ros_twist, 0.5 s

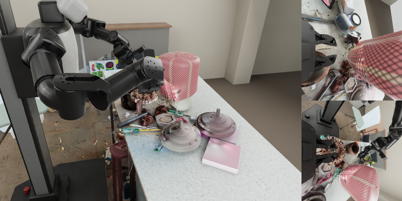R 400 -129 224, 1 76 -65, 100 -1 -1, 12. L 476 174 132, 59 -17 -79, -32 -95 -4, 35. Camera 197 -1088 720, 21 85 -49, 97 -23 2

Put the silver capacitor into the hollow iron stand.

right_twist: {linear: {x: 0.000, y: 0.000, z: 0.000}, angular: {x: 0.00, y: 0.00, z: 0.00}}
right_gripper: {position: 0.000}
left_twist: {linear: {x: 0.132, y: 0.002, z: -0.154}, angular: {x: 0.43, y: -0.32, z: -0.77}}
left_gripper: {position: 0.000}
